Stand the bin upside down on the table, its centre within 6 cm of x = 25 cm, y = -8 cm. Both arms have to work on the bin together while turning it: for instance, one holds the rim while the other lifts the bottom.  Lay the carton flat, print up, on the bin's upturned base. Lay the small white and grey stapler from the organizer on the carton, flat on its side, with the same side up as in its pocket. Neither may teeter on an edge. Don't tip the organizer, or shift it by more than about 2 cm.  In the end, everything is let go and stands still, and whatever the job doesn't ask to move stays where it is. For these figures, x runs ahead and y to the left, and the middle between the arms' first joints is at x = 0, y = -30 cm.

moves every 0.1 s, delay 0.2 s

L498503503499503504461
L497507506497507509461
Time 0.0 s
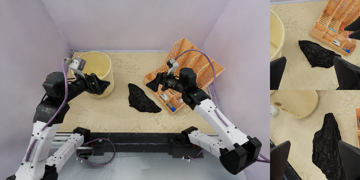C561 R523653350428533562569548554089 L461629339559524577579467449088

L495510510495512514472
L495508512495516518500
L496506510496520519500
L497506505497522520500
L496506503497523520500
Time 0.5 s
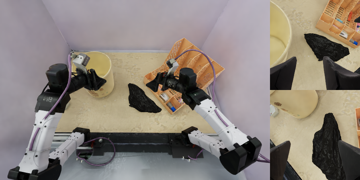C561 R523653350428533562569548554089 L459635345559538571581473447050

L496507502497523521500
L495508503496522521500
L494508502496522520500
L496504498497517514500
L495505497497515513500
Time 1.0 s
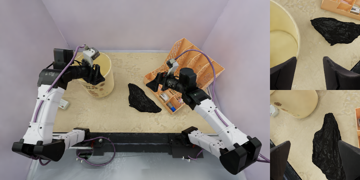C561 R523653350428533562569548554089 L456640351560560553572487432050

L495503496498514512500
L495501499499513512500
L496501500499510509500
L496502499498509509500
L497500499498509509500
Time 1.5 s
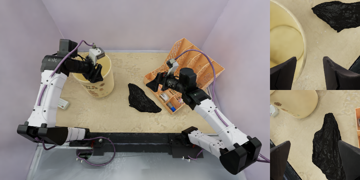C561 R523653350428533562569548554089 L454643354557571540562494422050

L497498501499509509500
L497500501498509509500
L498500498499507507500
L499497496499505504500
L500495495500504502500
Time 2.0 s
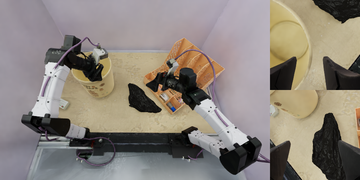C561 R523653350428533562569548554089 L452646356552579532555498417050

L501493495
L502493497
L502494497
L502495498
L502497498
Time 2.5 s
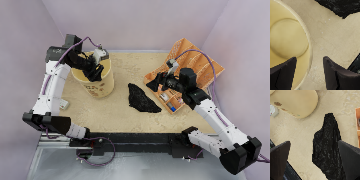C561 R523653350428533562569548554089 L452646355551580531553499415050

L501499498
hold
hold
hold
hold
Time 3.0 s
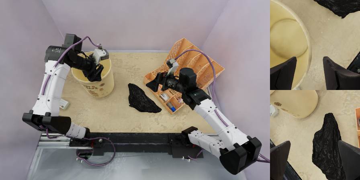C561 R523653350428533562569548554089 L452645354551580531552500415050

L501507501
L500514501
L499525501
L498532501
L498530502503500498500
L499527505505500498500
L499516506506500498460
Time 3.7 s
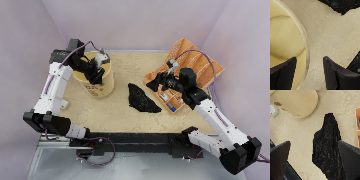C561 R523653350428533562569548554089 L452653353550582527552496414050

L500507507505500498460
L500500506505499498461
L500499502503499498488
L499500500502499498490
L499503495498498498491
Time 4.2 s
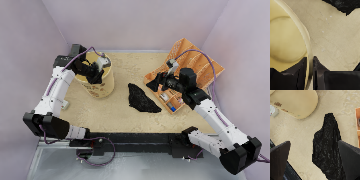C561 R523653350428533562569548554089 L452658355551581530550500414010

L499503494498498498491
L499503495497498498491
L501495492497498499491
L503486489497499499492
L509487475497499499491
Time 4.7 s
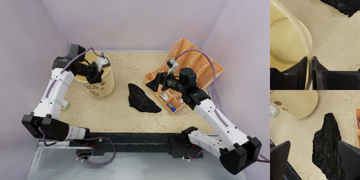C561 R523653350428533562569548554089 L452657356552579533551503414009

L513487464497499499492
L512490467
L512493467
L509496476
L509498480
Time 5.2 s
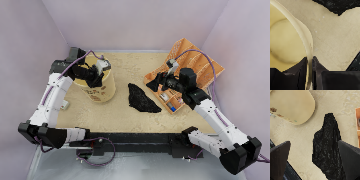C561 R523653350428533562569548554089 L454655346553579530551498414008

L507498485
L505500489
L504503493502498502492
L504504494502499502492
L504504494
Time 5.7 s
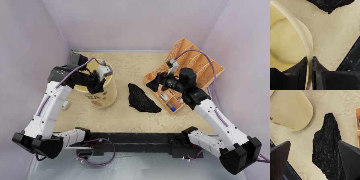C561 R523653350428533562569548554089 L457655338553579529551498414008

L504504494
L503504496
L503506497
L502508499
L502507499
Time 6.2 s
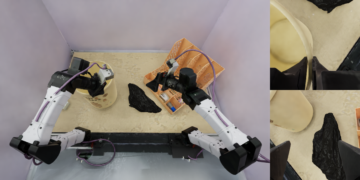C561 R523653350428533562569548554089 L458656336552579531551500414008

L502507500498498501527
L503506501497498501527
L503506502498499501524
L502502504
L502501505
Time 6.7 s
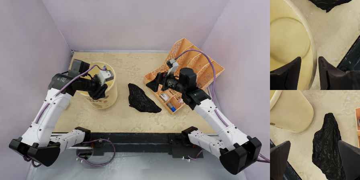C561 R523653350428533562569548554089 L458658334552579531553498415034

L502501505
L501500505
L499499505
L498498505503500501500
L498498504
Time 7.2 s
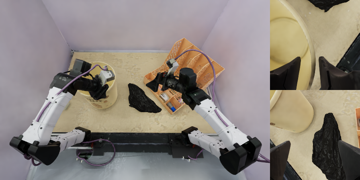C561 R523653350429533562569548554089 L459659334552580529552497415034

L498498503
L499499502
L499499501
hold
hold
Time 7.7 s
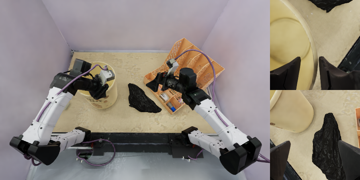C561 R523653350428533562569548554089 L459658335552580531552499415034

R495503502502497500500 L500484500
R490506503504494501500 L500469500
R489507504504493501500 L500465500
R483509505507488501500 L495461498499498499465
R479506506510485502500 L489464494497496498465
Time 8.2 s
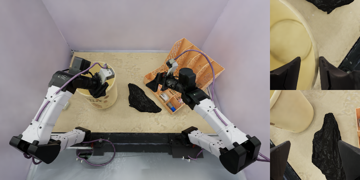C561 R522655351427533560568548555089 L459651337552578533552501415034

R480503506511486502500 L489471494496495498478
R478504506512484503500 L478482495496491494500
R475503506514482504500 L470494495494487490500
R471505507516479504500 L461499498495483486500
R470508507516478504500 L461499497497483483500
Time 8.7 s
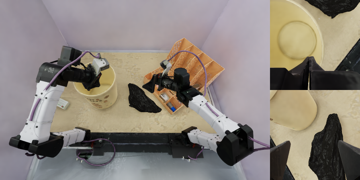C561 R516660354419529551559546566089 L452642339550577539561501421000

R477501504515482503500 L479501493498491485500
R477499503516482504500 L482501495498492484500
R476499503516481504500 L481501498499491483500
R479499502514484504500 L485501498498493484500
R478502504513483504500 L479501499499490484500
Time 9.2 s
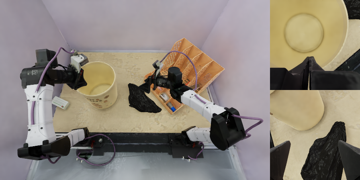C561 R509666356411523539545540580089 L437642341549571551577492437000

R477496505516482505500 L480501501499490482500
R480492505515485505500 L485502500499492483500
R477494506516484505500 L480503502499490482500
R476494506517482505500 L480502503500489481500
R479491507515485505500 L486500502500491483500
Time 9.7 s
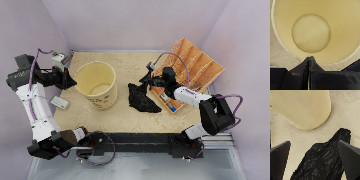C561 R502672357405519525530535588089 L423642343546564561587483453000

R477496507515483504500 L480502504500489482500
R477498506515482505500 L479503507501489481500
R472500508517479505500 L480515510499489481500
R472505507516478505500 L483527513497491481500
R480502503514483504500 L496523511497496485500
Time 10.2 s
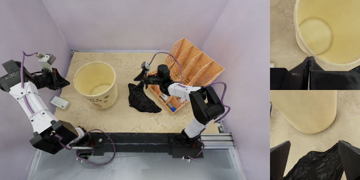C561 R495675361401514510514526596089 L412644345543558569590471469000

R482499501513484504500 L502525512497499487500
R483498501513485504500 L506527513497501489500
R481499504513484504500 L508535513496502489500
R480506504511485503500 L508540514495502489500
R481510502509485503500 L506541515494502490500
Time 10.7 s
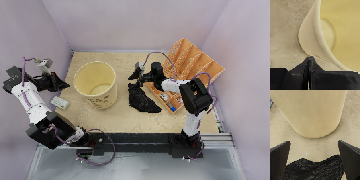C561 R486678364401510493494512599089 L407658348546558567588458477000

R482511501507486502500 L505540515494502491500
R481513500506487502500 L505541515494502491500
R480514499505490501500 L505542513494501492500
R481514498504491501500 L505539511494501492500
R485511498503493501500 L504529508495500494500
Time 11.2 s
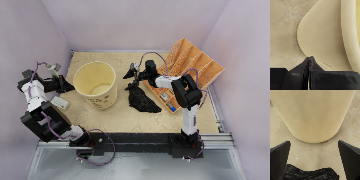C561 R480683366402509481482504598089 L408673353552559561583450477000

R487509499502495501500 L503524507495500495500
R490507500501496501500 L504520505495500495500
R490506500501497501500 L505519503495500495500
R490504501502497501500 L506518501495500494500
R490502501502498501500 L507516499495500494500
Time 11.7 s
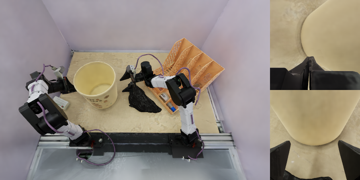C561 R475688365403510477477503597089 L408684357555560558581446478000

R491500502502498502500 L507513499495500495500
R492501502502499502500 L507512499495500495500
R492502503 L508512499495500495500
R492502503 L507513498495500494500
R493500503 L507511497495499494500
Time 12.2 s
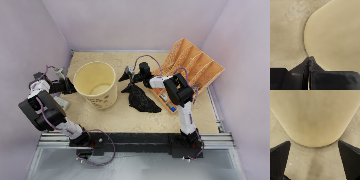C561 R473691365404509475475502597089 L408689358556561556581445478000

R494498503 L507508496496499495500
R495497503 L508504496496499495500
R496497504 L508502496496499495500
R496498503 L508501496496500495500
R498500501 L507502496497500495500
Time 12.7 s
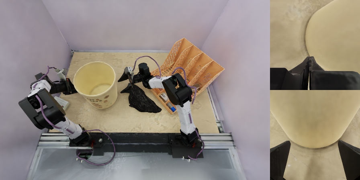C561 R472691365404509475475501597089 L408691359557561556580444479000

L507502496497500496500
L506501496497500496500
L506500496498500497500
L504500497
L502499499
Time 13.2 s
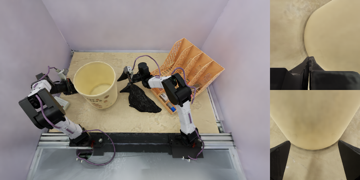C561 R471691366404508475475501597089 L409691358558561554579442481000

hold
L501498501
L500498501
L500498501
L500498501
L500498501
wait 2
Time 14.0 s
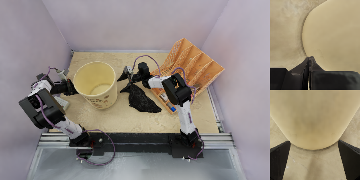C561 R471691366404508475475501597089 L410692357559561554578440482000

hold
R496501497 L505500500
R492502494 L510501499
R489502492501499500500 L515501498500500499500
R488502492 L515499499
R490501494 L511495501
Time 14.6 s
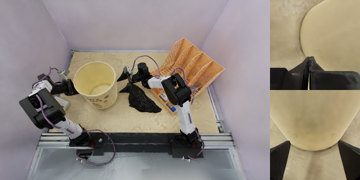C561 R470691365404509475475501597089 L412693357560560552577439482000

R493500497 L508495503503499501500
R493498498 L507495503502500500500
R493497498501500501500 L508496502
R491497495 L510496501501501498500
R490496493501498501500 L512496501
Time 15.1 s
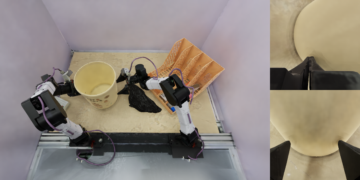C561 R467692363404509475475501597089 L416693356561560552577438482000

R491496493502497501500 L511495500
R491496492502496501500 L511495500
R491496491501496501500 L510495500
R492496490501496501500 L510495499
R492496490501495502500 L510495499
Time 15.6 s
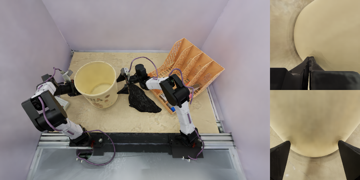C561 R467692364403510477477501597089 L416693356560560553577438482000

R492496490501495502500 L510495499
R492496490501496502500 L510495499
R493496489501496501500 L510496500500501497500
R494496488501495501500 L509496500500501496500
R494496489501496501500 L509495500500501496500
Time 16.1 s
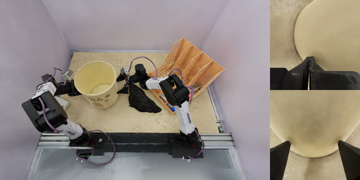C561 R466692364403510477477501597089 L416693356559561553578440482000

R494496489501496501500 L510495500500502496500
R494496489501496501500 L510495500500502496500
R494496489501496501500 L509496500501502496500
R494496489501496501500 L509496501501502496500
R494496489501496501500 L509496500501502496500
R494496489501496501500 L509496500501502496500
R494496489501496501500 L509496500501502496500
R487481483501493503500 L519484499501503492500
R479465477501491505500 L529473498501504488500
R481453477495491504500 L529460497501503488500
R483443476490492504500 L529448495501503487500
R485438474483492503500 L531444492500503485500
R487437472479492503500 L533445489499504483500
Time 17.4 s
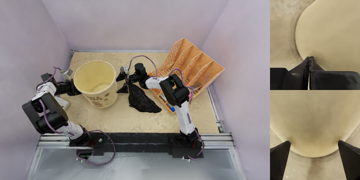C561 R466690365403509477477505597089 L415690357556562555580443482000

R488432472477492504500 L534450486498504483500
R488435475486492506500 L534462486497504482500
R488429478488493508500 L534463484496504482500
R488432481498494510500 L533472485495504481500
R488435483496495510500 L533476483495504481500
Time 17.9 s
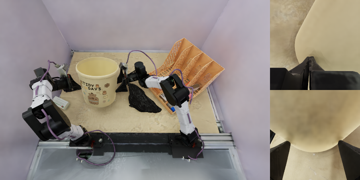C561 R466686361403507475480541589089 L415677357554561558582446480000

R488438485494497510500 L533482481495503481500
R488440485490498510500 L534484479495503481500
R489443486488499510500 L535487477494503481500
R490447485487500509500 L536489475493503480500
R490452484485501508500 L537491474492503479500
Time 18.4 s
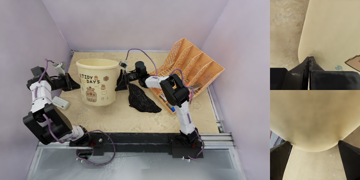C561 R466681359404503474482564575089 L416672356552560561583448479000

R490456482484501506500 L537490474491503479500
R489458481482501505500 L536488474492503479500
R489458482482503504500 L536487474492503479500
R489458483481504503500 L536487472492503479500
R489458484481506502500 L536486472492503479500
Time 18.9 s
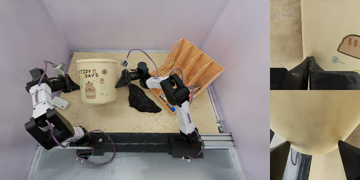C561 R468676357403498475485586550089 L417670353551559562584449480000

R488457485479507500500 L536484472493502480500
R488456487479509499500 L536482472494502480500
R487456490478511498500 L535481471494502480500
R487457492477512496500 L535482471493502479500
R487460495476514494500 L535483471492502479500
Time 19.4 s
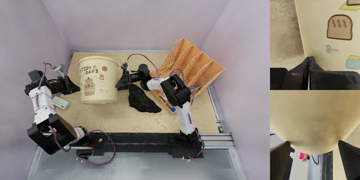C561 R470673352403498474491596525089 L418668349550559563584449481000

R487462497476515493500 L536483471493503479500
R487465498476516492500 L537481471493503480500
R487468500477517490500 L537480470493503480500
R487470501477517489500 L537480470493503479500
R487473502477517488500 L538478469493502478500
